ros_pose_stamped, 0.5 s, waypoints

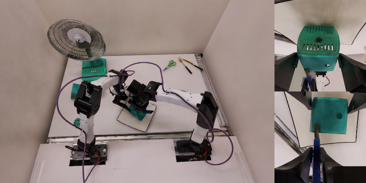R 196 5 148, 20 30 -93, 84 -53 1, 13. L 263 50 84, -27 -34 -90, 79 -61 -1, 77. Camera -210 42 964, 55 -3 -84, -5 -100 0
right_pose: {position: {x: 0.1961, y: 0.0051, z: 0.1483}, orientation: {x: -0.861, y: -0.475, z: -0.162, w: 0.085}}
right_gripper: {position: 0.0127}
left_pose: {position: {x: 0.2626, y: 0.0502, z: 0.0836}, orientation: {x: 0.874, y: 0.433, z: -0.201, w: 0.094}}
left_gripper: {position: 0.0774}

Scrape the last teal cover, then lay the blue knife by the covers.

right_pose: {position: {x: 0.1901, y: 0.0063, z: 0.1473}, orientation: {x: -0.857, y: -0.483, z: -0.159, w: 0.083}}
right_gripper: {position: 0.0000}
left_gripper: {position: 0.0547}
